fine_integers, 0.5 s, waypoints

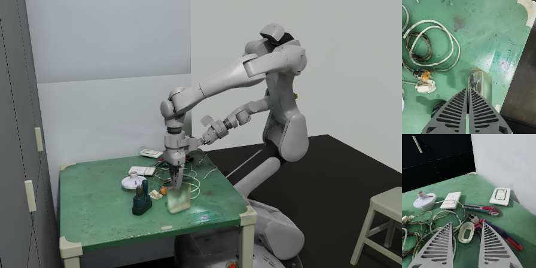R 387 -141 85, 83 -16 -53, -30 -93 -20, 63. L 546 246 101, 0 0 -100, -26 96 0, 2. Camera 955 1693 877, -32 -88 -34, -94 34 0
38718,-14136,8462,-26620,5782,-15123,6342,54567,24556,10067,4170,-31113,35,188

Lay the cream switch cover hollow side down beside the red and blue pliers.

39144,-11852,5949,-27924,4199,-16768,6381,54439,24723,9896,4178,-31099,-13,0
